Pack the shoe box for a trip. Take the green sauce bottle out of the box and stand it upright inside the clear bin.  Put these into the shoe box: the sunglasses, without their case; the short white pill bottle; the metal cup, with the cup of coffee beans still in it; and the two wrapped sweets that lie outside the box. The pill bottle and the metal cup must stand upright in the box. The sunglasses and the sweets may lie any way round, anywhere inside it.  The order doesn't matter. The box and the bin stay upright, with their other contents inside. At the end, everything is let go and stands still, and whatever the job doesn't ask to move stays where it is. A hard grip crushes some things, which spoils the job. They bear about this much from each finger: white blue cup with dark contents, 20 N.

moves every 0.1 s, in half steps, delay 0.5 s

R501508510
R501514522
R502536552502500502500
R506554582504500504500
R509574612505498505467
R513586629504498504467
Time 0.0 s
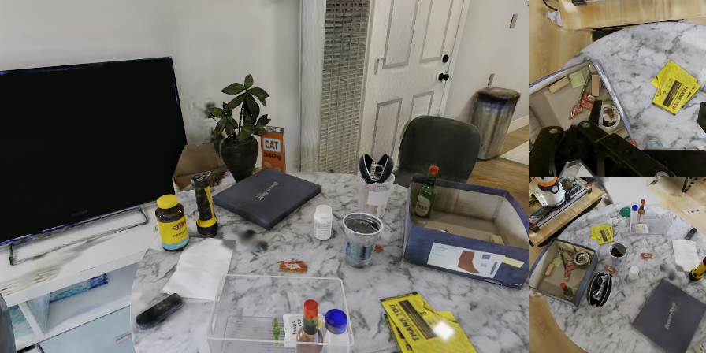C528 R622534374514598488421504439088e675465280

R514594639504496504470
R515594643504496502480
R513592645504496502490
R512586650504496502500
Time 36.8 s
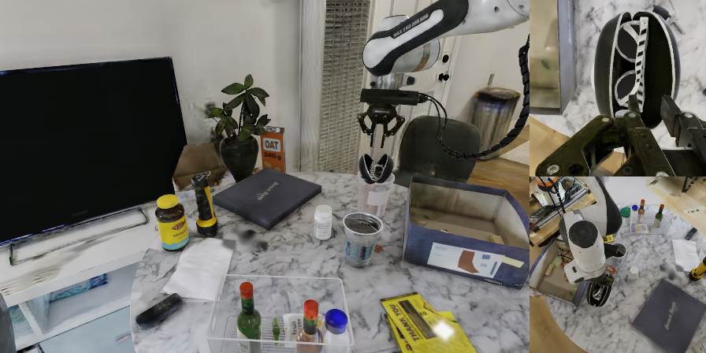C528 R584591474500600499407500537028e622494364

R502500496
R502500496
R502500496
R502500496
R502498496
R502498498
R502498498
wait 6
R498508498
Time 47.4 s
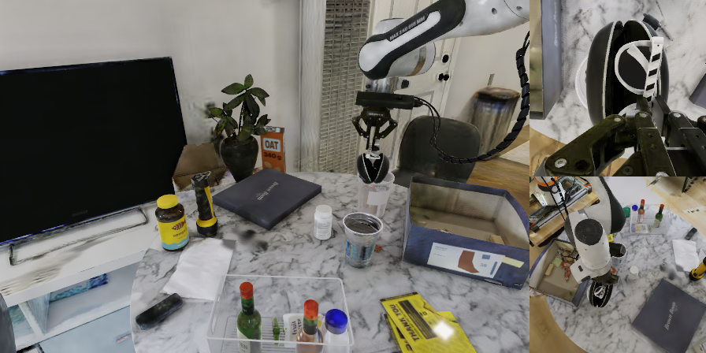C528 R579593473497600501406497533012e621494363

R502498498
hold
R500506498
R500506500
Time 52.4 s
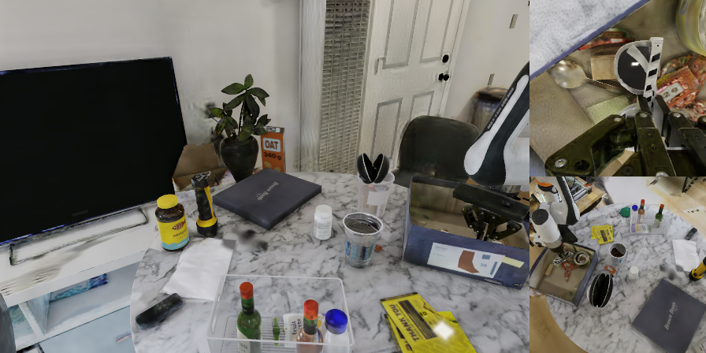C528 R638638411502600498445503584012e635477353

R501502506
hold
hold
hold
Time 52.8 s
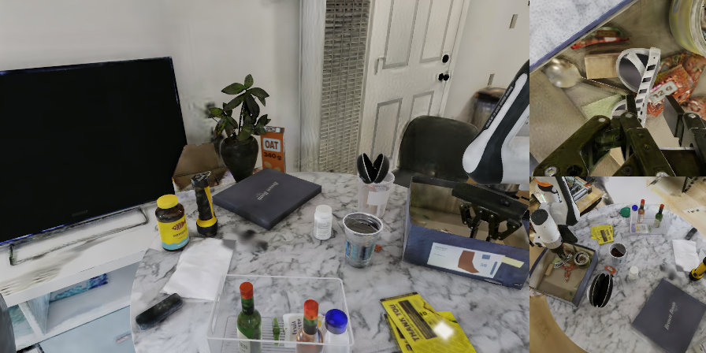C528 R638638413501600499446501584032e635477353

hold
hold
hold
hold
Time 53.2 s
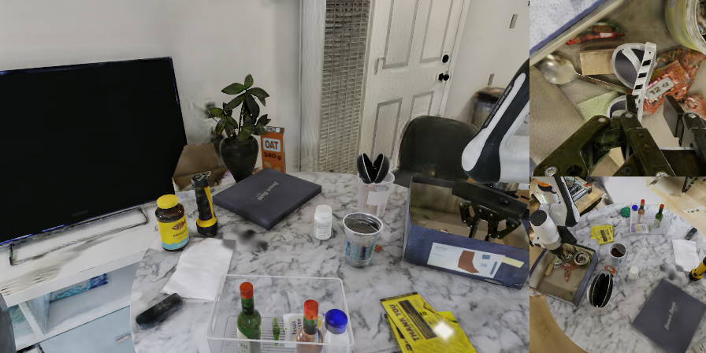C528 R638638414500600500445500584032e635478354

hold
R500486498500494502500
R500474498498488504500
R496436498495472507500
R494400497491456511500
R477376493486438514500
R464364488482426516500
R444380482478418515540
R429404478477414513540
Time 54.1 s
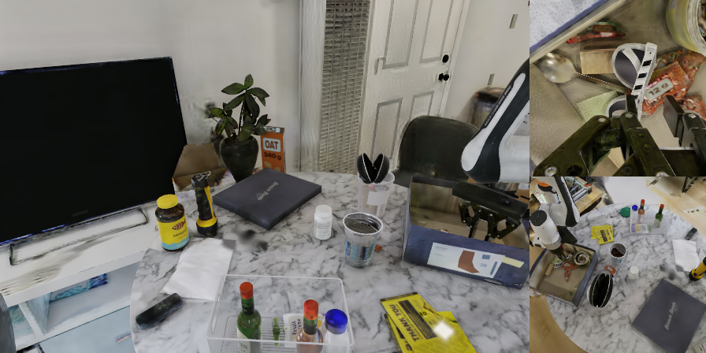C528 R638638414500600500442500582032e636477353

R413436476475412509540
R401462477472410505540
R397480480472410499534
R394490486471410497524
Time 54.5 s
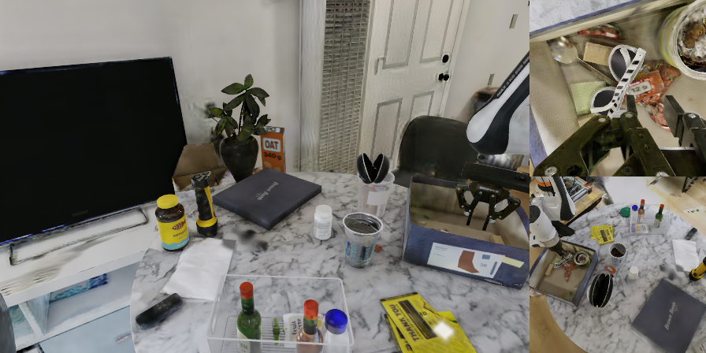C528 R633624415494600493420500561034e640470345

R394498492473410491515
R395500496473410489505
R397500500474410485500
R398500504476410483500
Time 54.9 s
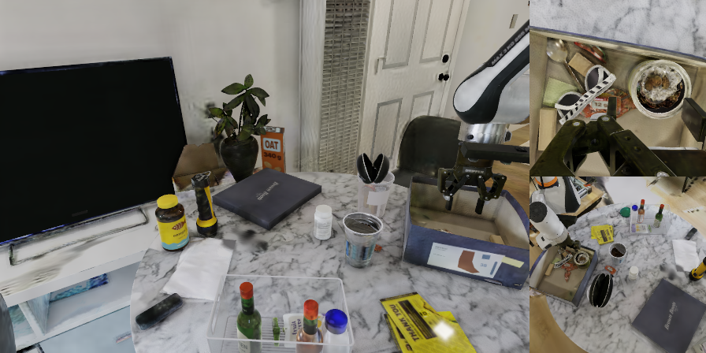C528 R618613412493597479402498520069e641468341

R398498508477410479500
R398496510479410476500
R397496512481410474500
R395496516485412472500
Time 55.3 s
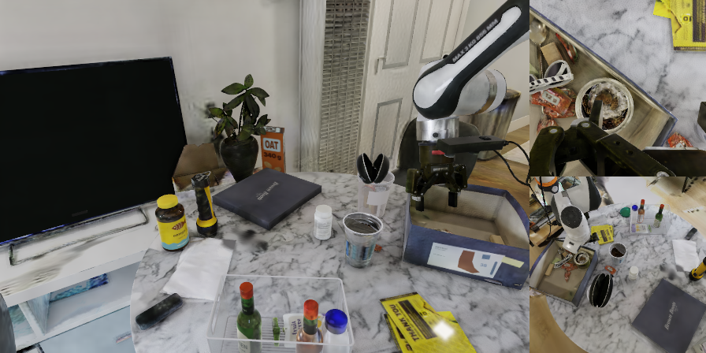C528 R599610408506594466403497474088e633472345

R395496518488412469500
R394494523492412467500
R394496523496412466500
R392498525498412466500
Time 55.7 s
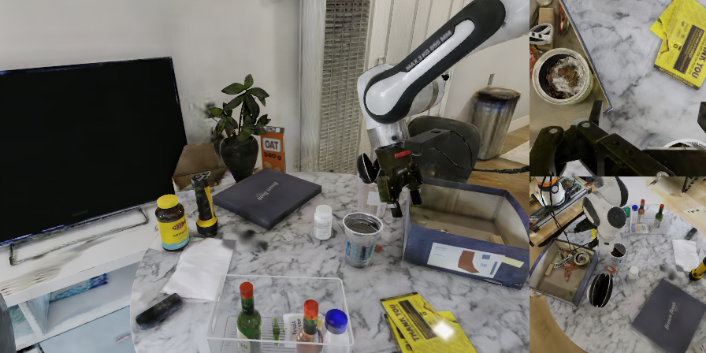C528 R582609406529589464425497434088e622481351

R398514526502414466500
R407526527506414467500
R427550529508420469500
R447564528511426471500
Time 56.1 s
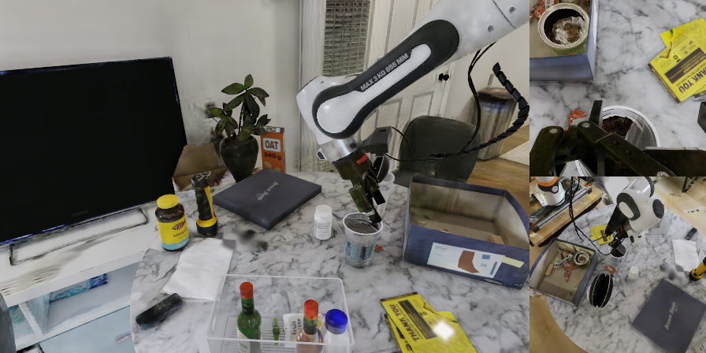C528 R564608404553582477463497407088e608493352

R471558530511444477500
R484550532510460485500
R492526535509476493500
R496504537510486497500
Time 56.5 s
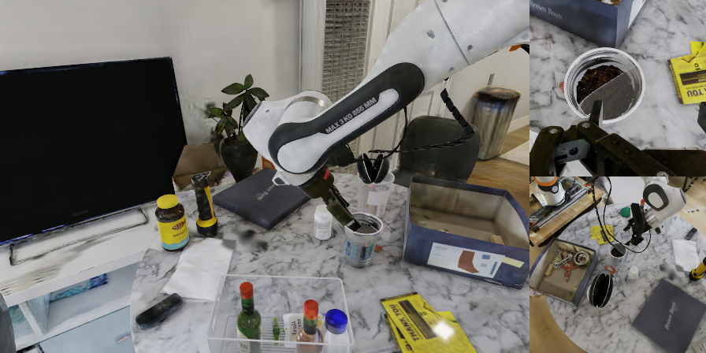C528 R548611404567574504508498400088e594505348

R496490535510492499500
R495486529510494499500
R495486525510494499500
R495488523510494499500
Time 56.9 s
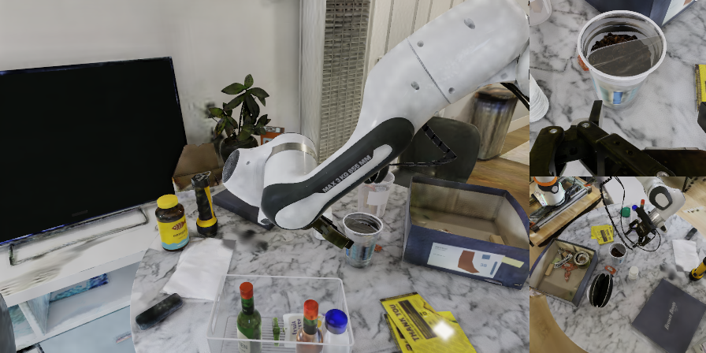C528 R544622403571566524535497406088e588514344

R496490519508496499500
R497494510506498499500
R498496504
hold
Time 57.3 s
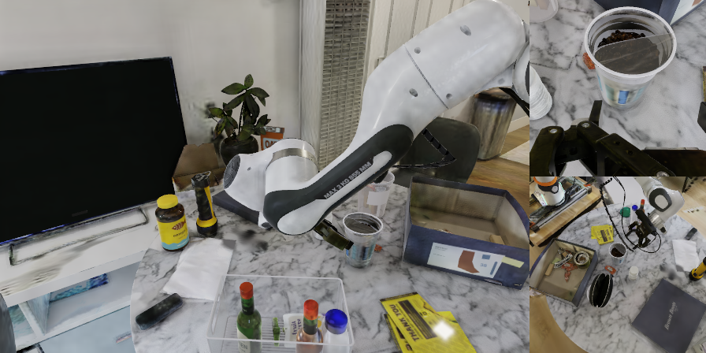C528 R544623405571566526537497407088e587515344

hold
hold
hold
hold
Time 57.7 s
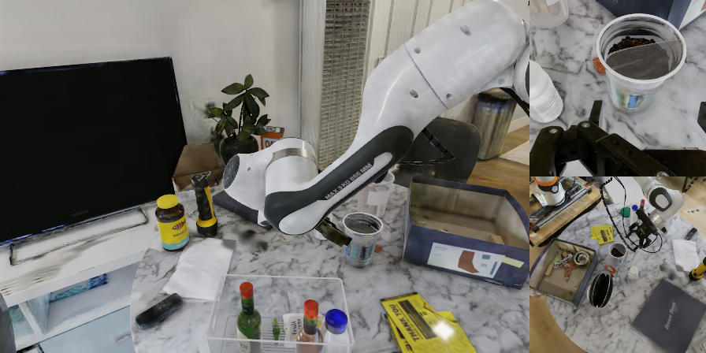C528 R543621407570564530539499408088e587515343

R508508503
R517514506
R534528512
R548542518
R557548519
R558548517
R556544514
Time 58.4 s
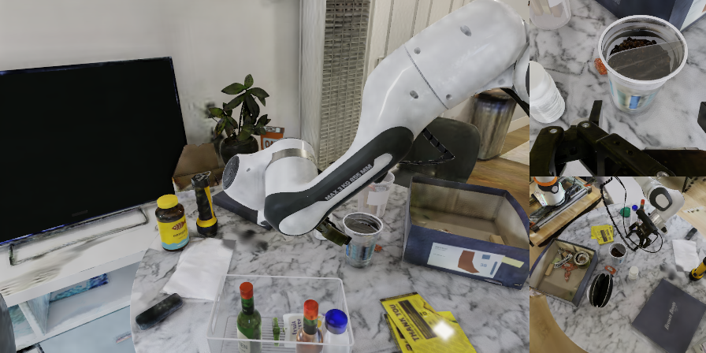C528 R543621408570564531540500408088e587515343

R552542510
R549536508
R547532509
R541514505
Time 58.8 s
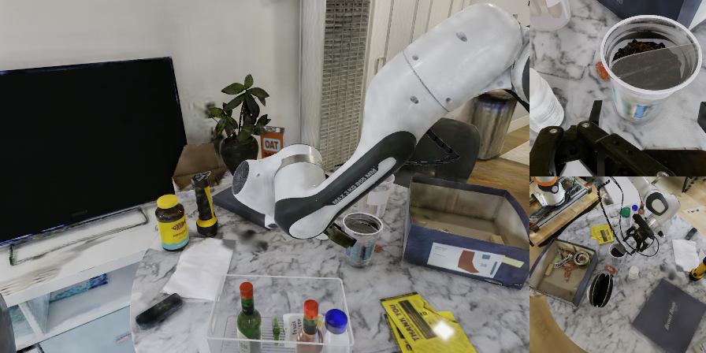C528 R548626411571564531540500408088e588515345

R535500504
R528486501
R526478499
R522480495
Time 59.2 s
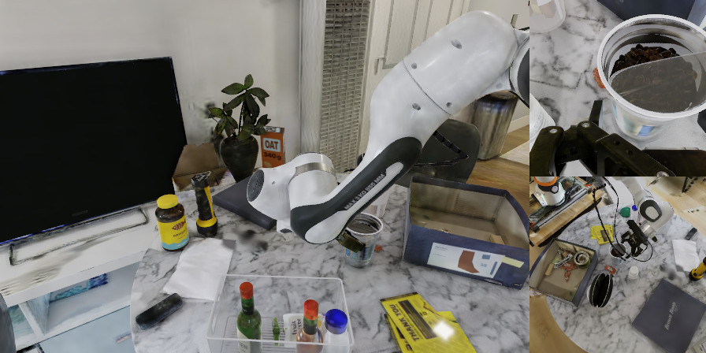C528 R555632414571564531540500408088e589515347

R517484494
R515490492
R513494492
R511498493
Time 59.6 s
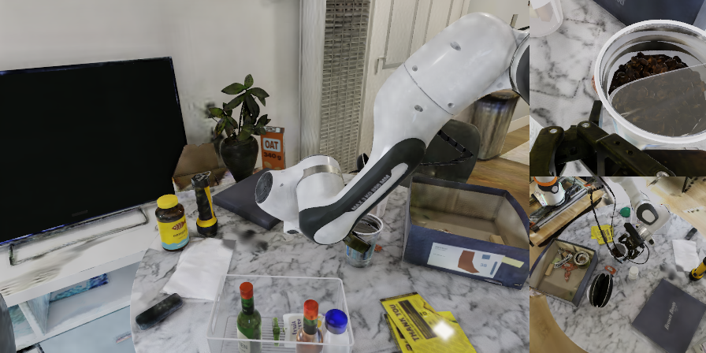C528 R559634416571564530539500408088e590514348

R511498493
R509498493
R507496495
R504496496
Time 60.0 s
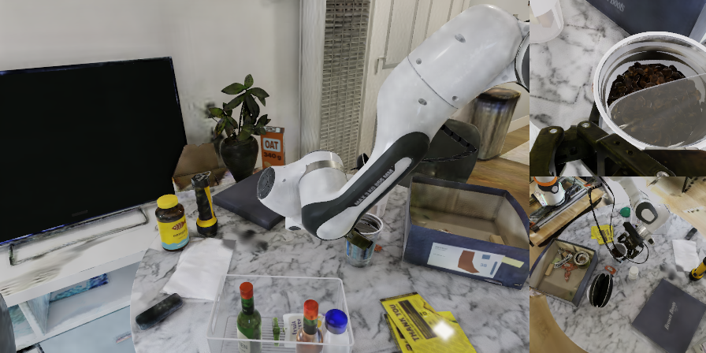C528 R560632416571564530539500408088e591512348

R500498496
hold
hold
hold
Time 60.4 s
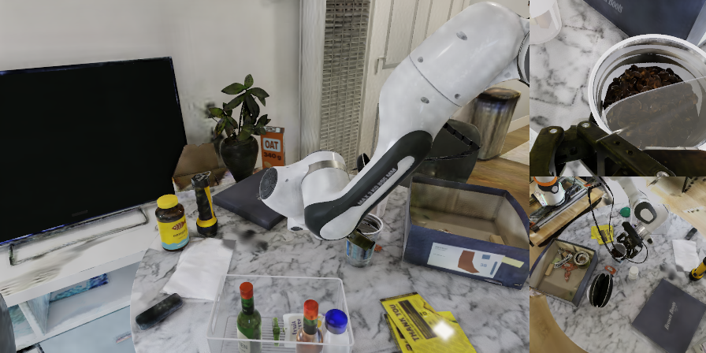C528 R561632416571564530539500408088e592511348

hold
hold
hold
R500494502
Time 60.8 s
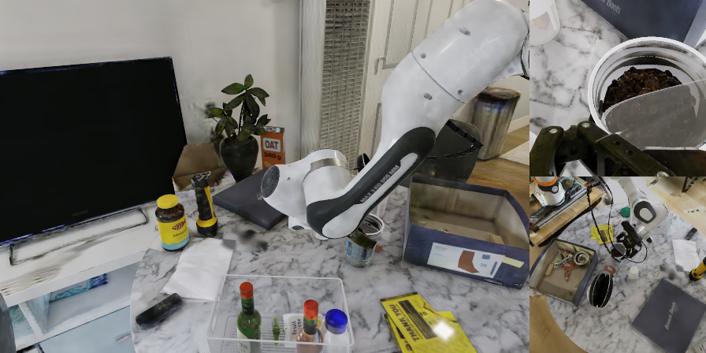C528 R562631415570564530539500408088e592510348

R498484500
R498458500
R500432500
R502398498498498498500
R505370495
R509352493496498496500
R513346492496496496500
R529358493493496495500
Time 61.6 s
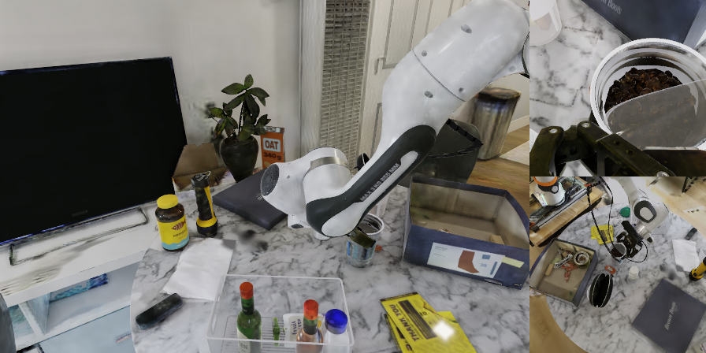C528 R561630416570565531539501408088e593508348

R543372493493498495500
R568394500493498495500
R588410508491498495500
R611430517493496495500
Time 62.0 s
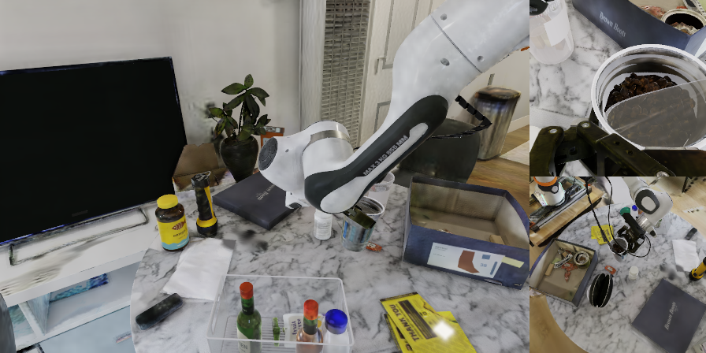C528 R559614417569565532540503408089e597500346

R628444525494494497500
R634462530494492499500
R639476532494492499500
R637486532496492498500
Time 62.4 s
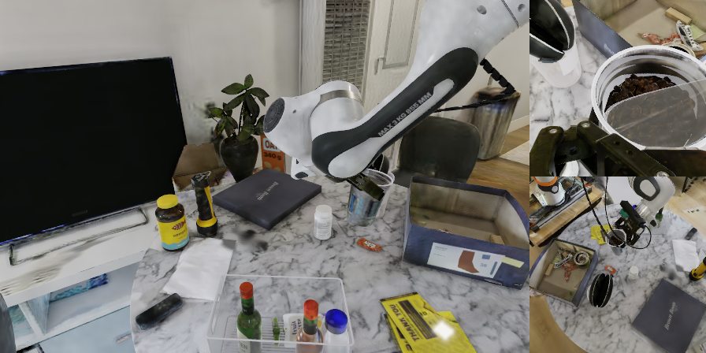C528 R564596418569565533540503409089e603488342

R635492532496492500500
R631498531496492500500
R629500531494492501500
R627500533494492501500
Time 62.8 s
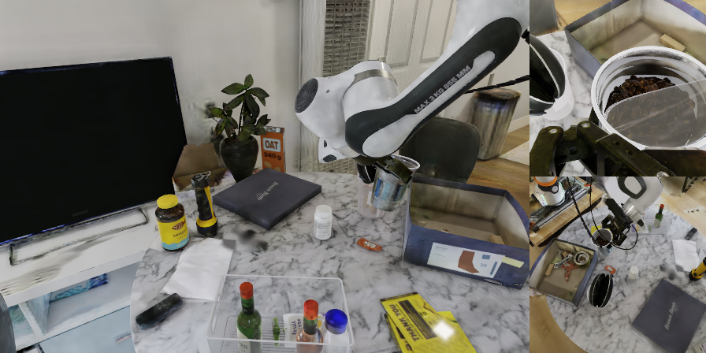C528 R582589423570564532540502409089e613479340

R627500535496492500500
R625498538496492500500
R625498538496492500500
R626498540496492500500
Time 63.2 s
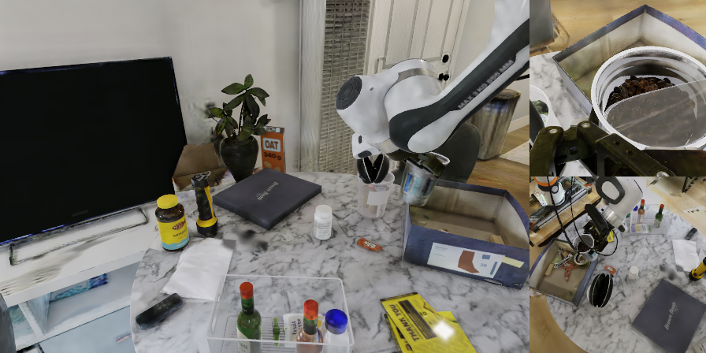C528 R602590429570563533542502409089e622473339

R624498542496492500500
R624498542496492500500
R622496542496492500500
R607494540498494500500
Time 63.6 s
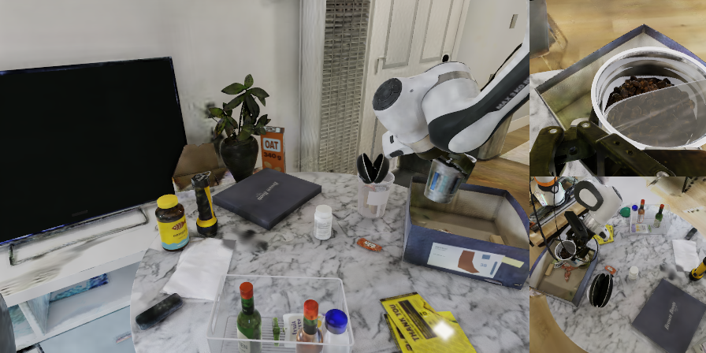C528 R622592434569563534543501410089e629470339

R593492537498494500500
R566490530498494500500
R543488525498494500500
R522486520
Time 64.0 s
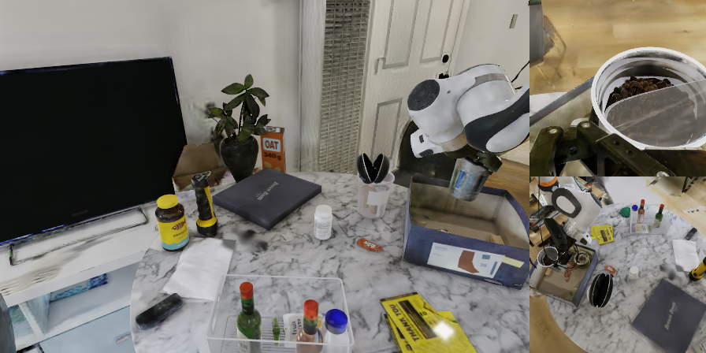C528 R642594440569564535545501411089e635469341

R508484517
R504484516
R502484514
R504482514
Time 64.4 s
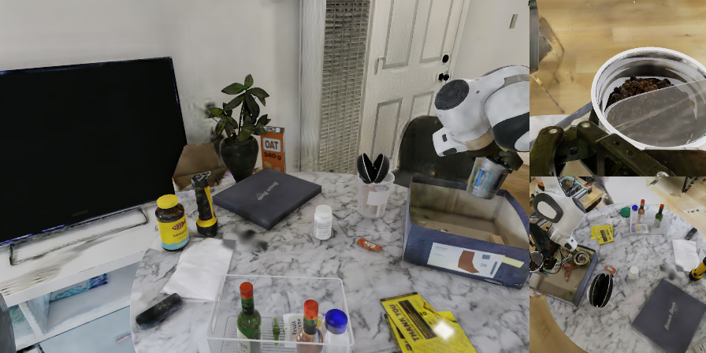C528 R656596443568564535546501411089e639469342

R504482514
R504484514
R501486512
R499492510
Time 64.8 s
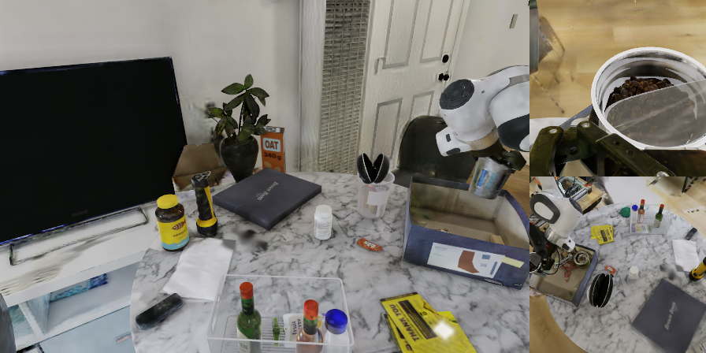C528 R658596444567565536546501411089e639469342

R497496508
R496500504
R498504502
R500504502
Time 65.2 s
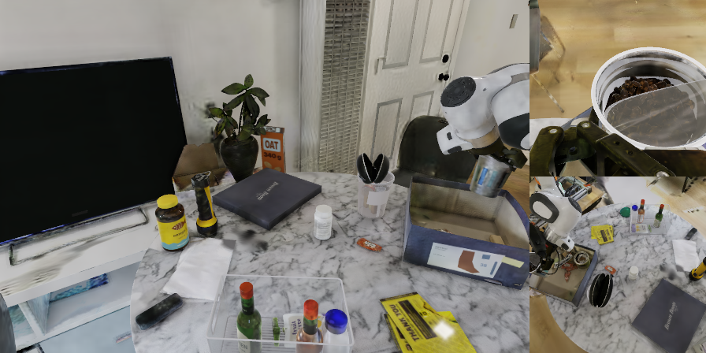C528 R658595445567565536547500412089e640468342

R502504500
R502504502
R500504500
R500504500
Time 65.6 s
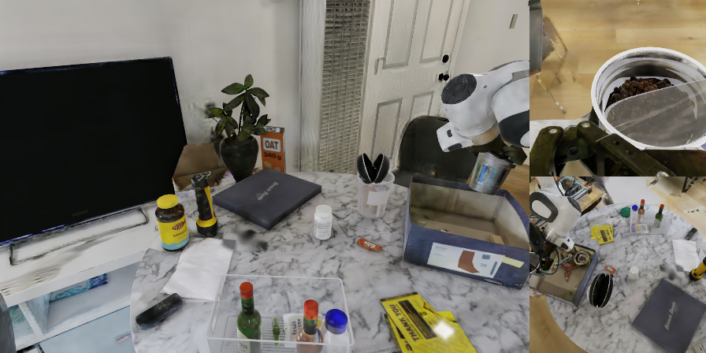C528 R658593446567565537548500412089e640468341

R500504500
hold
hold
hold
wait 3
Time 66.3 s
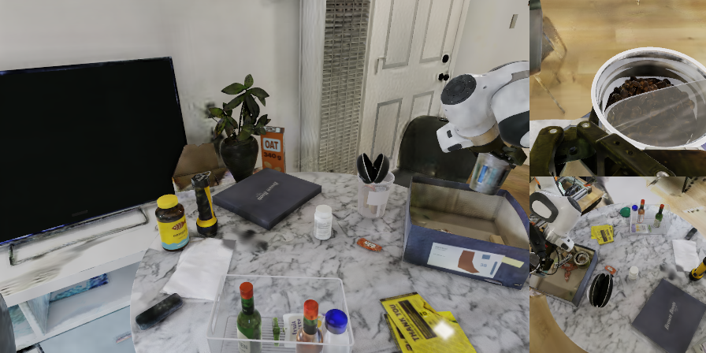C528 R658594445567565537548500412089e640468341

R500508500
R500516500
R500540500
R500562500
R498584504
R499598506
R499606510
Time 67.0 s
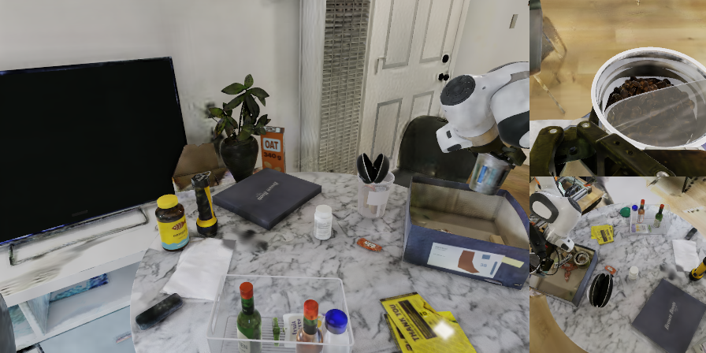C528 R658594446567565536548500412089e639469342

R501608512
R501598512
R502588514
R499568512
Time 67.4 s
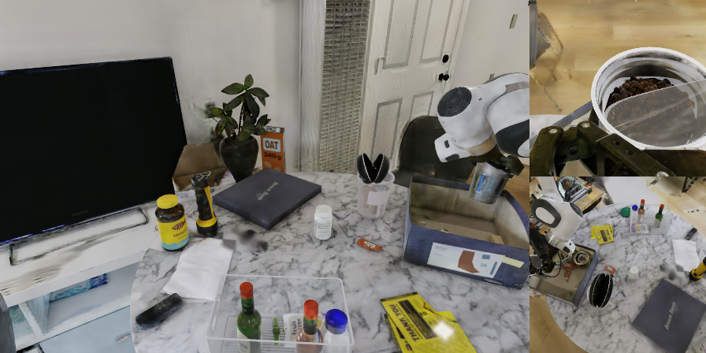C528 R658602445567565535547499412089e637472346

R499552512
R499538510
R499532508
R496528504
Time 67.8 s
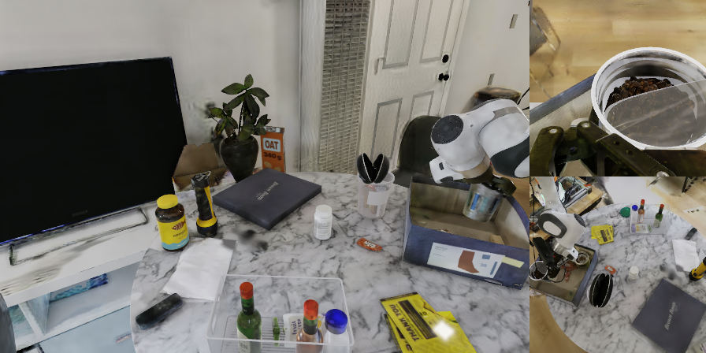C528 R658617444568565535547498412089e632479355

R492528501
R485526496
R479524492
R475522489
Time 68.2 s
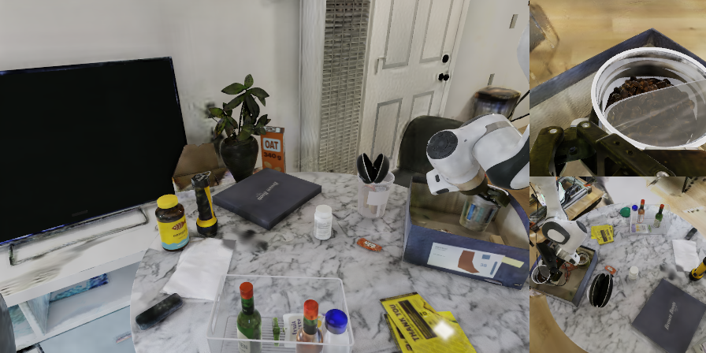C528 R658625445568564535547498412089e630485360

R474524485
R474528483
R476530483
R480528482
